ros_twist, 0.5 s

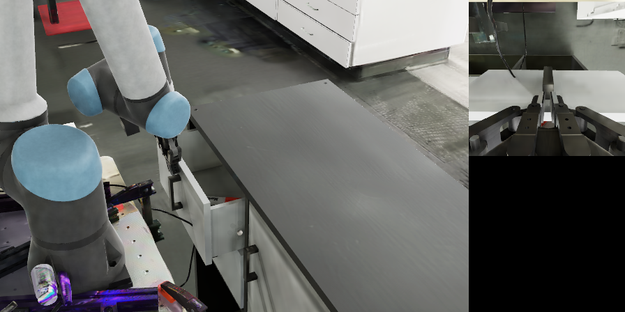R 244 238 332, 15 -1 -99, 2 100 0, 9. Camera -57 -726 1023, 35 76 -56, 91 -42 0

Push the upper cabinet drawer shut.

twist: {linear: {x: 0.049, y: -0.002, z: -0.002}, angular: {x: 0.00, y: -0.12, z: 0.00}}
gripper: {position: 0.008}
